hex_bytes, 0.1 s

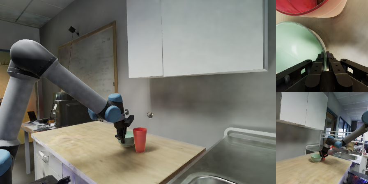R -100 333 968, 10 95 29, -32 31 -89, 5. Camera 386, 0 4 100, 100 2 0

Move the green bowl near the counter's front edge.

8008008007FE7F77FEFFF
